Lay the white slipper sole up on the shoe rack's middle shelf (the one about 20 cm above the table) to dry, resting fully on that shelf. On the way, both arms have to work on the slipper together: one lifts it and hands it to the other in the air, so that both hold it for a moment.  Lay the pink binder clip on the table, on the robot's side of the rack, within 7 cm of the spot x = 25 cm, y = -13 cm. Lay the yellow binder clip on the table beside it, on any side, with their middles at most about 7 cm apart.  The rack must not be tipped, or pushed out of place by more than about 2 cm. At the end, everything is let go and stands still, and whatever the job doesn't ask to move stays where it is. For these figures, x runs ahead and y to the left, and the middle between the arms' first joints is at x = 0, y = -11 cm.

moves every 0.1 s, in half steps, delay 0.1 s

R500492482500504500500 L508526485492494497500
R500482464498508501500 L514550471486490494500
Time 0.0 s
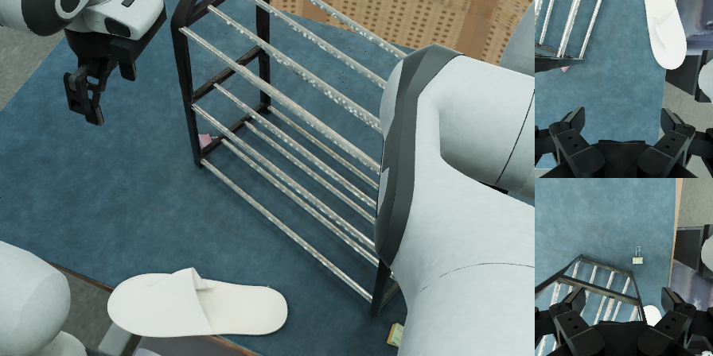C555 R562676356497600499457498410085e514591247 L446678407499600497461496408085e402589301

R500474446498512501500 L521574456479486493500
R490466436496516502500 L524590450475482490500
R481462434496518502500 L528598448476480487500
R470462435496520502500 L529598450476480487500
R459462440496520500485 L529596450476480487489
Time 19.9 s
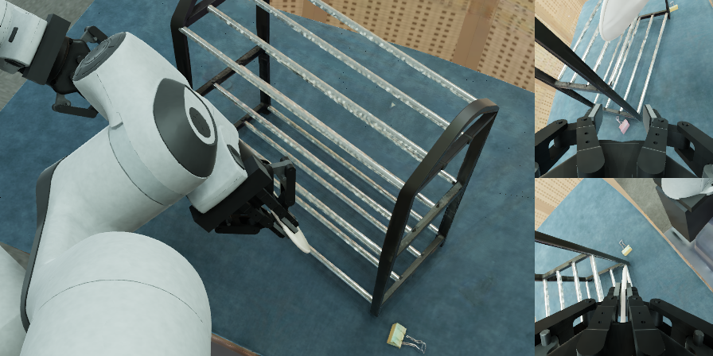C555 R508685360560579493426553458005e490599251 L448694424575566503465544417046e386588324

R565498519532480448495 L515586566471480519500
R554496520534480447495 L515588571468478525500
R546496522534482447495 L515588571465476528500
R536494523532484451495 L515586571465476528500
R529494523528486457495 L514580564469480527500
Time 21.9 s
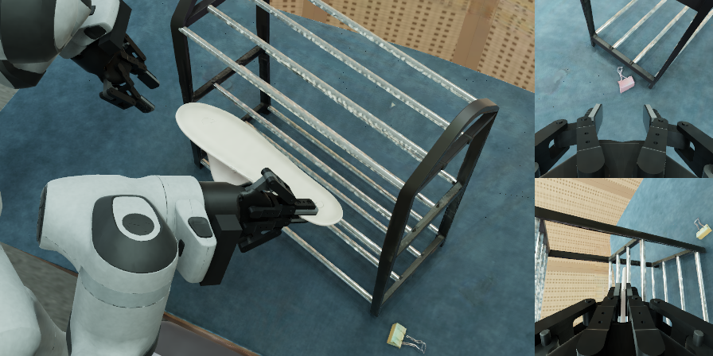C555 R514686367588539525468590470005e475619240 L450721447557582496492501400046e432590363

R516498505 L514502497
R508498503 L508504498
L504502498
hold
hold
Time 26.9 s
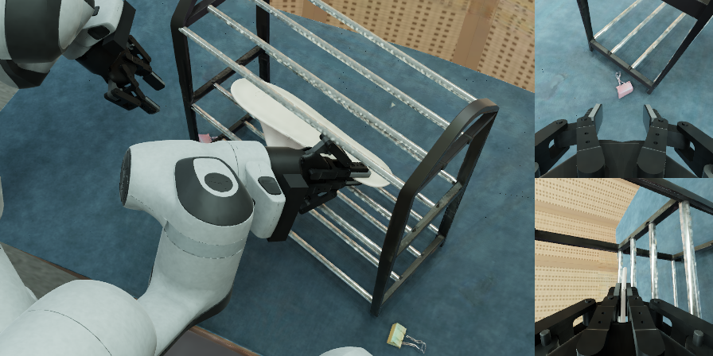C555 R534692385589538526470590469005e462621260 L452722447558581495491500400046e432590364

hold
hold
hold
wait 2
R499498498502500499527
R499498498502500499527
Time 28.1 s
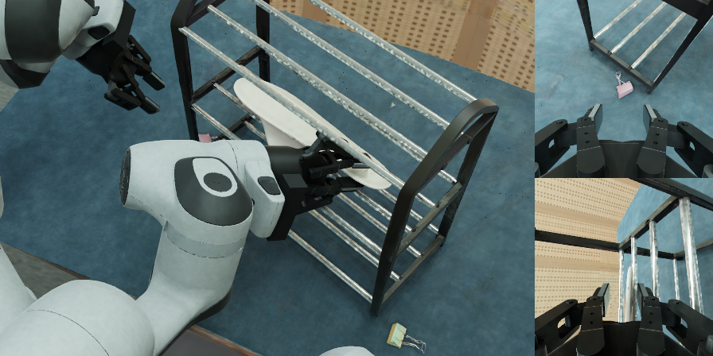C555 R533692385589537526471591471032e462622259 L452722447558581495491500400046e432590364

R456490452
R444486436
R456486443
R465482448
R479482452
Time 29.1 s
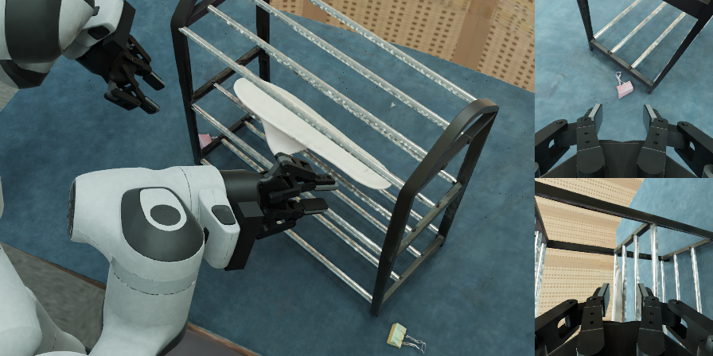C555 R520689374589537528471591471032e469622245 L452722447558581495491500400046e432590364

R495488471
R496488473
R496488473
R496488473
R497490477
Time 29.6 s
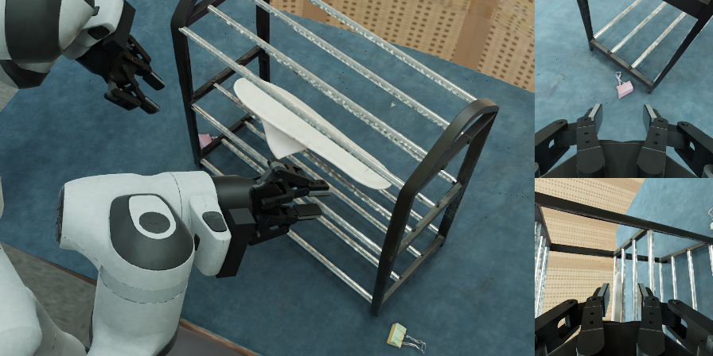C555 R517688371589537528471591471032e471622242 L452722447558581495491500400046e432590364

R502492481
R504492485
R507494488
R507494488
R507494488
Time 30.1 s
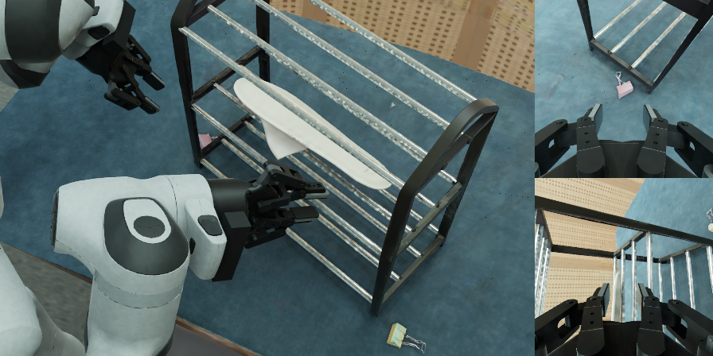C555 R517687370589537527471591471032e472622240 L452722447558581495491500400046e432590364

R505494488
R503498492
R502500495
R501504497
R502504499
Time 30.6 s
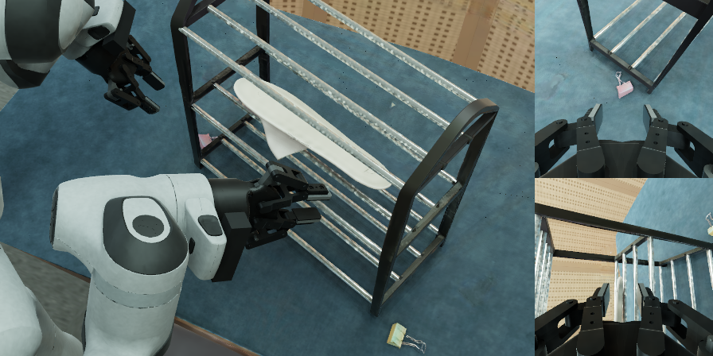C555 R517686369589537526471591472032e472622240 L452722447558581495491500400046e432590364

R502504499
hold
hold
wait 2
R501494488506510513500 L503504501
R503486474512520523500 L505508502500504500500
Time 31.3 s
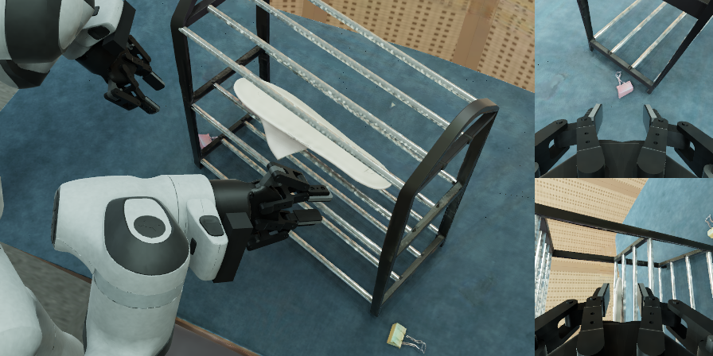C555 R517686368589538525470591471032e473621239 L452722447558581495491500400046e432590364

R513476462516528532500 L507510501
R516470456519532538500 L510514502
R523470455522532540500 L510516502
R526472454522532540500 L510518502498504501500
R531472454522532540500 L511518504
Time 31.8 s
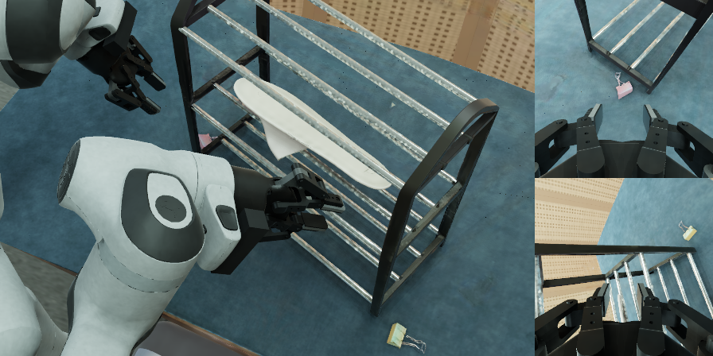C555 R521681361581557513444582487032e479618236 L453722447558581494489500401046e433591364

R531470454524532539500 L511518504499504498500
R532468455523534538500 L512516505
R532466455523534538500 L512516507
R532466455521534539500 L513516509498502496500
R532466455521534539500 L514516511
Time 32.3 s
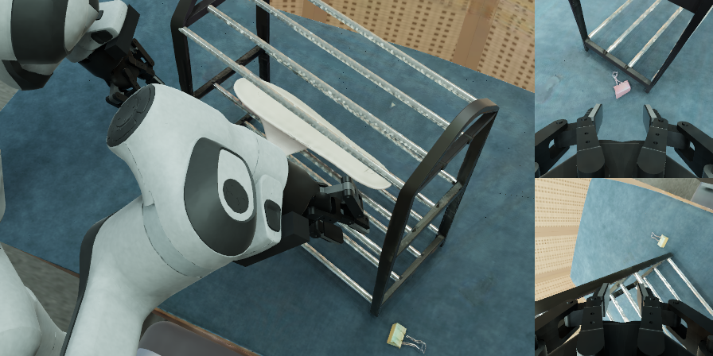C555 R527677353563577504423563508032e485617231 L453723446557582493487501401046e434591365

R532470455519534538500 L515516513498502496500
R532472455519532538500 L515514513
R532476455517532539500 L514514515497502495500
R532478457515532539500 L515514517497502495500
R531482458513532540500 L515514517499502494500
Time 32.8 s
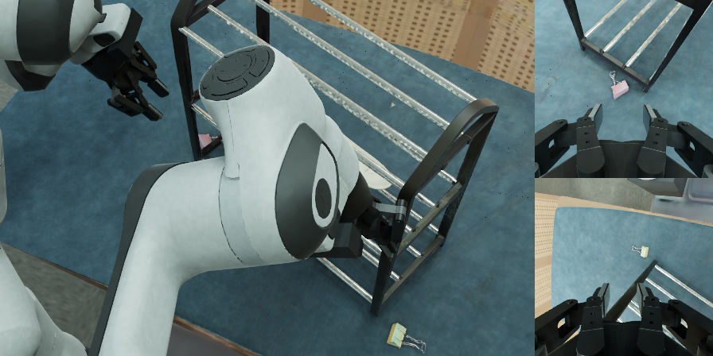C555 R533674343537593498412535531032e489618227 L454725445556582491485500401046e435592365

R532486460511534539500 L515514517499502494500
R532490462508534539500 L515514517499502494500
R533494463506534539500 L515514517497502495500
R532500466504534540505 L516514519497502495500
R531504467502534539505e463490538 L518516518497502495500
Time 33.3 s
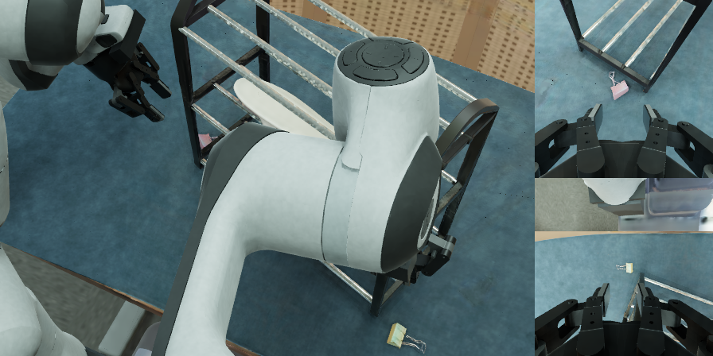C555 R537674336511599496413512548034e489617227 L454726445556582490483500401046e436592366

R529514468498536541506e466478548 L517516516499502494500
R529520472495536540500 L517518516498502492500
R527532478493536539500 L517518516498502492500
R526540480488536539500 L515518517496502493500
R524552486485538538505 L518518518497502495500
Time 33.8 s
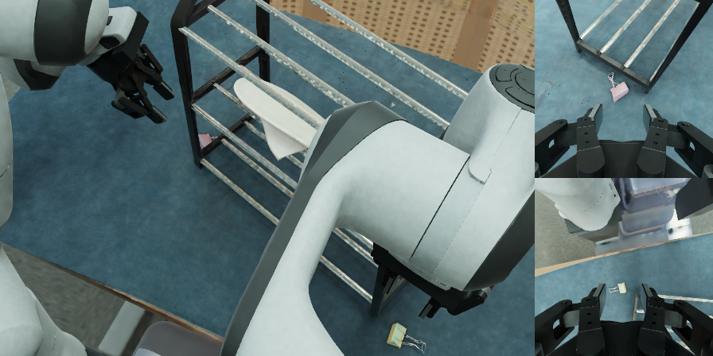C555 R541679330483598493425492565040e487612235 L455727445556582489481500402046e438594368

R522562489483538537505 L518518518497502495500
R523574497481542534507 L520518517498502492500
R526584507479544530500 L520520517498502492500
R524564513486534520500 L517518516498502492500
R527566518486536516500 L517518516497502495500
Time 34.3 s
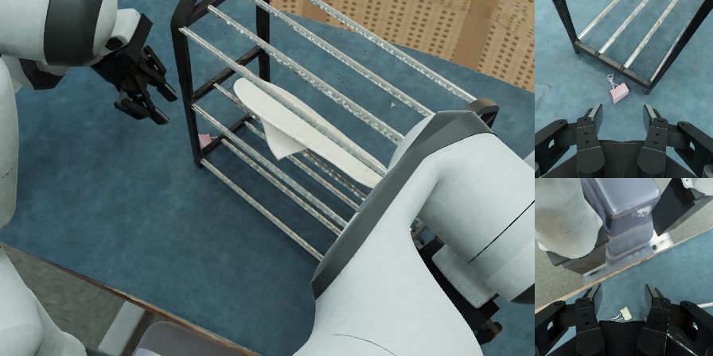C555 R542693327459590489443485581049e492599249 L457729446556582488478500402046e439595369

R527572522484538512500 L520518517496502493500
R527564522487536509500e553446594 L520518517498502492500
R529574523484538508506e562448603 L520520517498502492500
R532580529482542504506 L519520515498502492500
R531572527485536501500 L519520515496500493500
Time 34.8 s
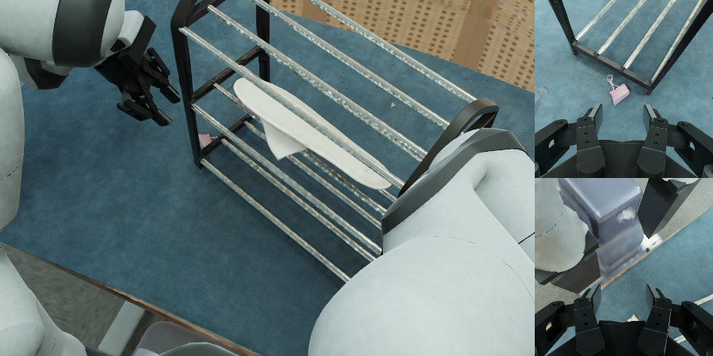C555 R544706330449585491463487592055e503588264 L458730446556581486476500403046e440596370

R533576531485540501500 L519520515497500495500
R535580534485544501500 L520522514497500495500
R533564531488536499500 L520520514498500492500
R536566531488540499500 L520520514498500492500
R539570539489546496500e578490582 L520522514498502492500
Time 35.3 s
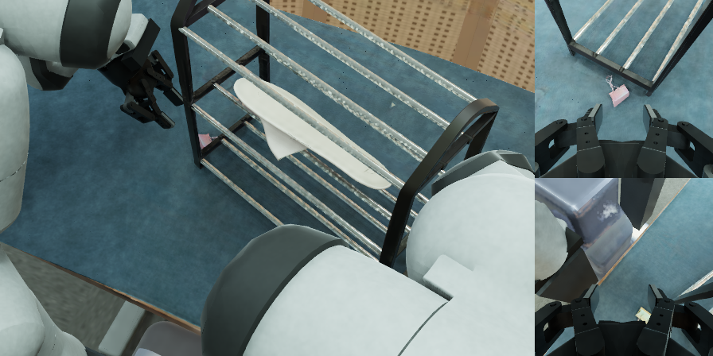C555 R547719333445583496485494599055e517583278 L459732446556581485475500403046e442597371

R544572545491554495500e582494580 L522524514498502492500
R546568544491554495500 L522526514498502492500
R540550536494540496500 L522522514496500493500
R538542532495538498500 L522522514496500493500
R537534535496536497500 L522522514496500493500
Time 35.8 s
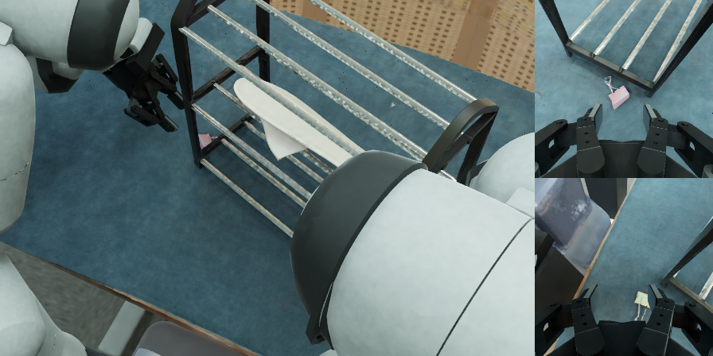C555 R551731338445583510515499599055e529582289 L461734446556581484473500404046e443599373

R538530537498534496500 L520522514498500492500
R536524531498528496500 L520520513498498492500
R532522529500526496500 L520522513498498492500
R531520527501524497500 L520522513498498492500
R528518526501524497500 L521522512498498492500
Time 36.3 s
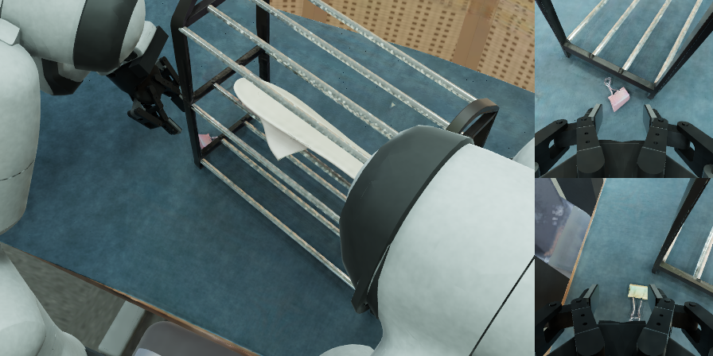C555 R552735341447583517530499595055e535583292 L462735445556581484472500404046e444600374

R528518526502522499500 L522524514496500493500
R530518525504522498500 L522524514497500495500
R529516523503518496500 L520522514497498495500
R529512519503512496500 L518518514498498492500
R528506515502506495500 L516516514498498492500
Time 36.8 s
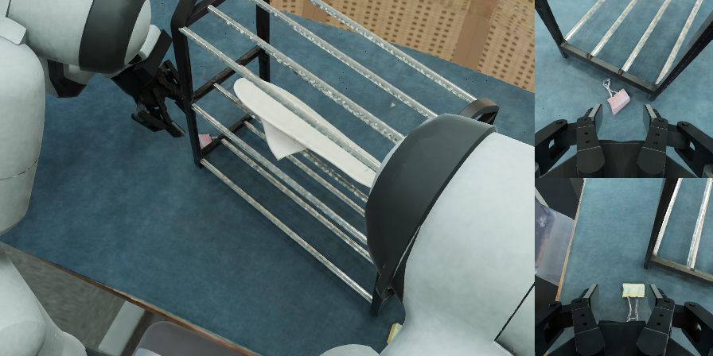C555 R552738342447582523541500591055e539583294 L463737445556581483471500404046e445601375

R528502515502504495500 L513514513498498492500
R529500514504502494500 L513514513498498492500
R529500514504502494500 L515512513498498492500
R524500513 L512512512
R513502509 L508510507
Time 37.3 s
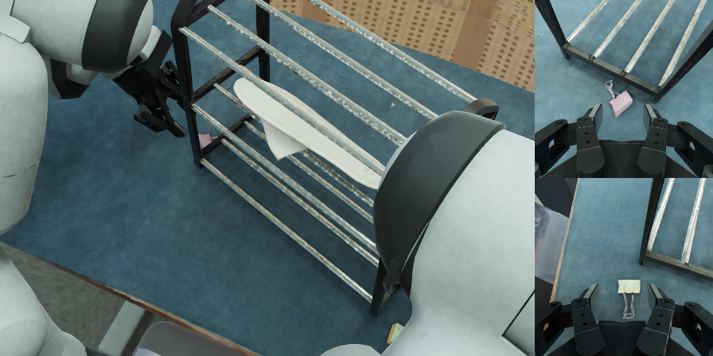C555 R555738344449582525542499591055e540584295 L464738446558579483472500404046e446602376

R504502504 L504506504
hold
hold
L500494500
L499494498
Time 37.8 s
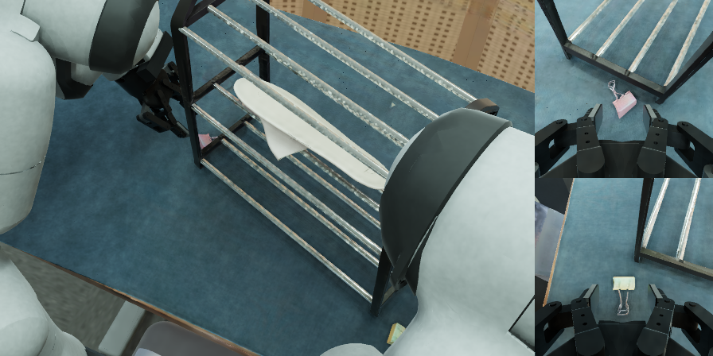C555 R556738344449583525542498591055e541584296 L465739447559579483472500404046e447604377

L499496498
L499496498
L499496498
L499496498
L499496498
L499496498
L501496497
L501496497
L500496496
L498498496
L498500496
L497500495
L497500495
L498500496
hold
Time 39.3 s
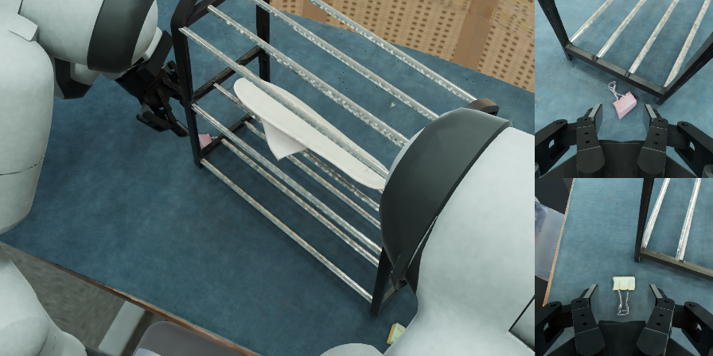C555 R556738344449583525542498591055e541584296 L465739447559579483472500404046e446603377

hold
hold
R489516505499502498500 L510516497
R480528510 L520528495
R471538510497502499500 L528538493
R470536508 L523538497
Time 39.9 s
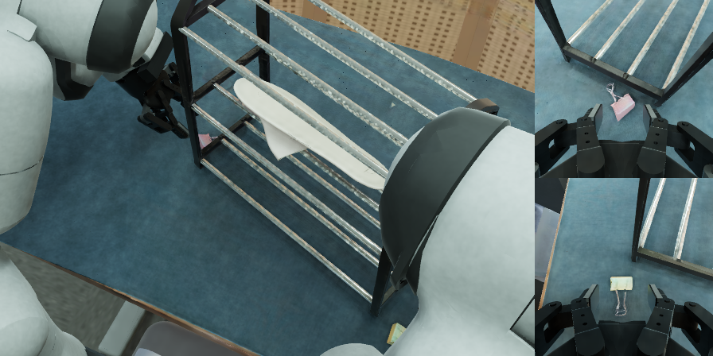C555 R555740346451583527544497590055e542584297 L468740445560578482472500404046e447604377

R472536507 L521542501
R477534507 L516542505
R480532510496498502500 L515540508503498505500
R481530512 L513540509503498505500
R485526514 L512534510
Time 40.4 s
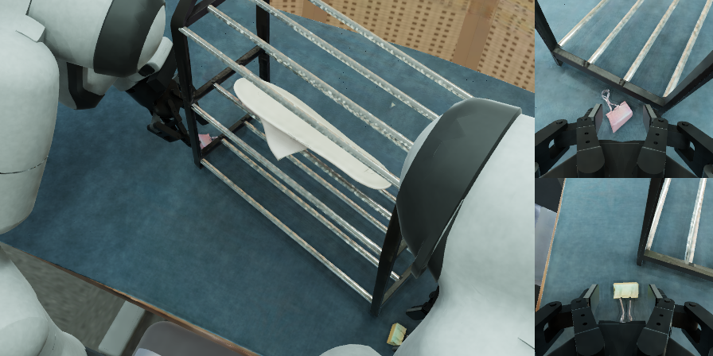C555 R552744345451583526544498590055e545586300 L470743444560578482472499404046e448605378

R487524515 L512534512
R487526515 L513534513
R486526516498500501500 L515536513
R487524515 L515534513
R489518514 L512532512
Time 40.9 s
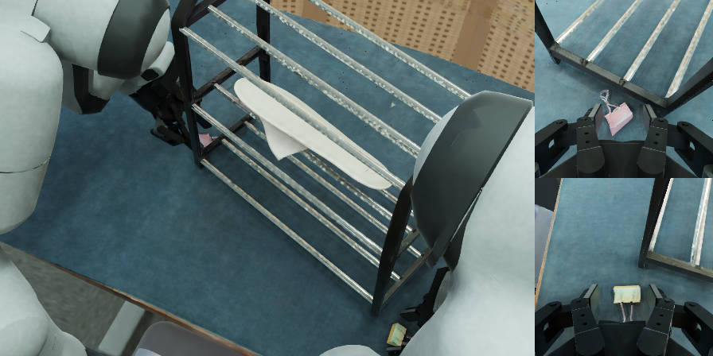C555 R550747346451583526545498589055e548587302 L471745443560578482473499404046e449606378

R493514512 L512528512
R495512512 L510526511
R496510511 L510526511
R496510511 L510526511
R495510509 L510524511
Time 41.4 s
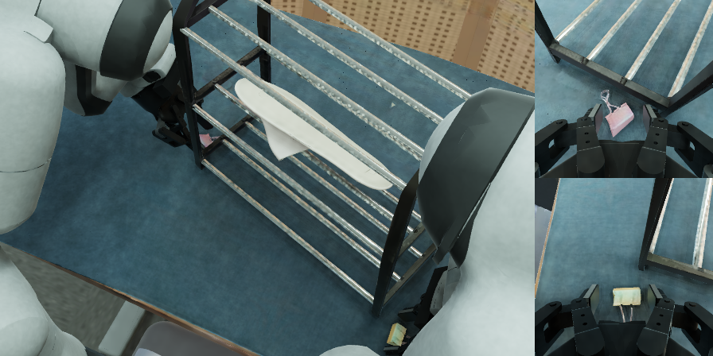C555 R549747347451583526545499589055e549588304 L472747444560578483473499404046e450607379

R496508506498498501460 L506516508501500502460
R499504503498500501460 L501508506501500502460
R500502500500500500460 L496500506503500501460
R502500499500500500460 L492496502501500502467
R502498499500500500467 L491496500501500502469
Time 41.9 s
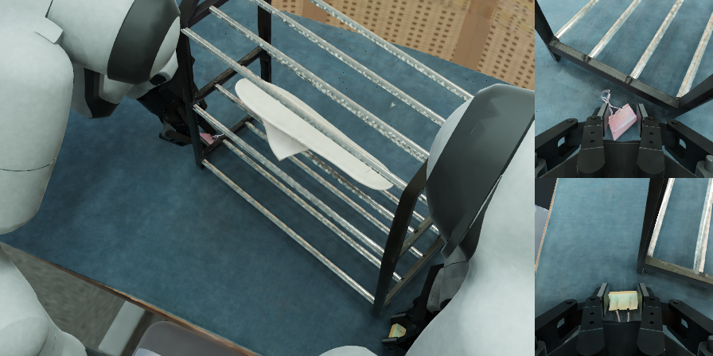C555 R549749348451583525544499590032e551589305 L473749445559579483472500404031e451608380

R502498499500500500468 L491496500501500502469
R502498499500500500468 L491496500501500502469
R502498499500500500468 L491496500
L491496500
L491496500
L491496500
L491496500
L491496500
L492496497
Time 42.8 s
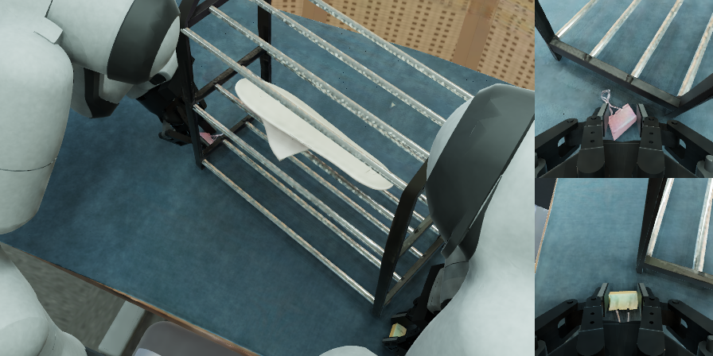C555 R549749348451583525544499590032e551589305 L472749445559579484473500404031e451608380

L496496496
L499496494
L501496493
L501496493
L501496493
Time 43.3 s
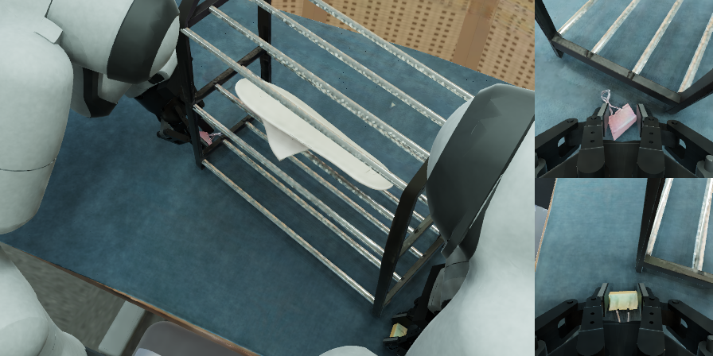C555 R549749348451583525544499590032e551589305 L472749445558580484473500404031e451608380

L501496493
L502498495
L503498496
L504498498
L504498498
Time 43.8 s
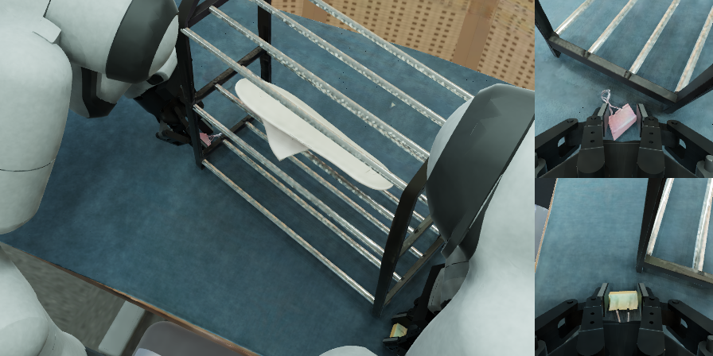C555 R549748348451583525544499590032e550588305 L472748444558580483472500404031e451608380

L504498500
L504498500
L503498501
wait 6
R510482493 L487496515
R516468488 L478494524
R521464488 L476494528
R521464488 L471492528
R519468488 L471494523
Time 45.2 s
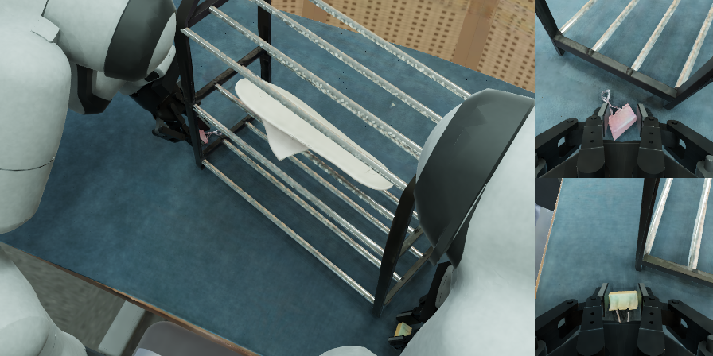C555 R551745347450583524543500590032e547587302 L469747447559579484473500404031e450608380

R516472488 L472496520
R514478488 L477498516
R514480488 L478498515
R513484489 L480498514
R513484491 L483498515
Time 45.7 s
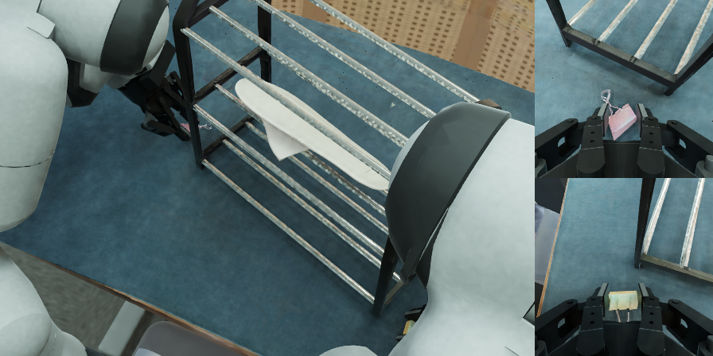C555 R553740346450583524543500590032e542585298 L464746448559579484473500404031e448608381

R513484491 L483498515
R512488492 L487500513
R510492493 L490502512
R506496495 L494502510
R506500495 L497504508
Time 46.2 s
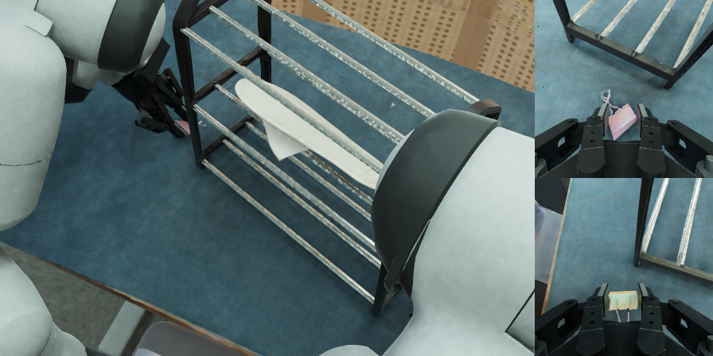C555 R554738345451584524543499590032e540584296 L462745449559579484473500404031e447608382

R504500496 L497504508
R504500496 L499504507
R505500497 L498506505
L499506503
L498508501
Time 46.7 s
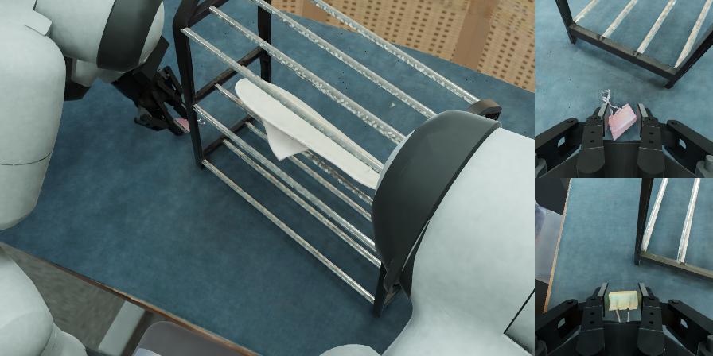C555 R555738344451583525544500590032e540584295 L462744450559579483473500404031e447608382

L500508500
L500506500
hold
hold
hold
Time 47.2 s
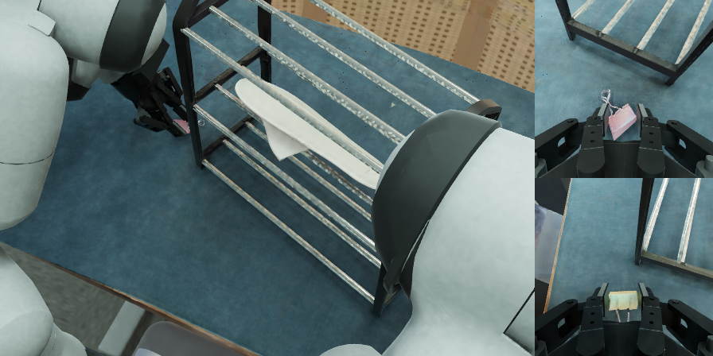C555 R555738344450583524544500590032e539584295 L461746450558579483472500404031e447608382

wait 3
R504490496500494500490 L495476480499504498490
R507478492502488499490 L489454461498510496490
R509470491501484497490 L484436445498512496490
R509464491501482497490 L480436423497512495490
R506462490501482497490 L477446404499514494490
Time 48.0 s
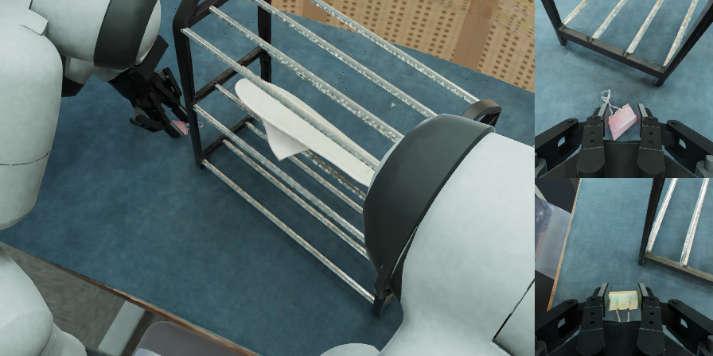C555 R556735343449584520534498594032e536583293 L459741445557579477465498406031e445605380

R502462490500482500490 L480458387498514492490
R501472493500488500490 L488470408497510495490
R501474493500490500490 L493478405498510496490
R498474492497488499490 L494482402498512496490
R496472488497486499490 L493484392498514496490
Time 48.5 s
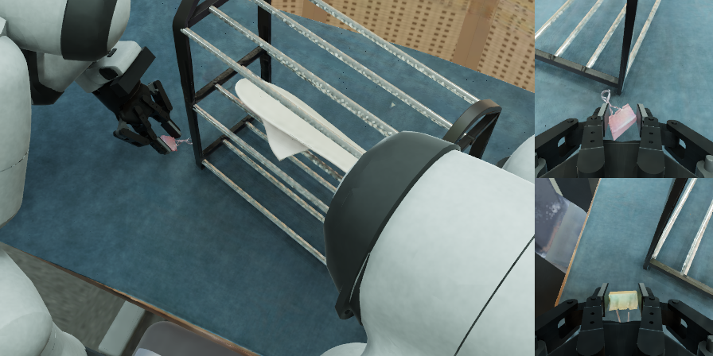C555 R556730341448584516525497597032e531582290 L457737431558576471458498409031e440598374

R498476492497490499490 L494486416501510497490
R496474493499490498490 L497488412502510499490
R496472491499488498490e455500491 L500490409504512498490
R492470488499486498490e449502492 L501492397502514499490
R496476491499488498490 L500492418503510501490
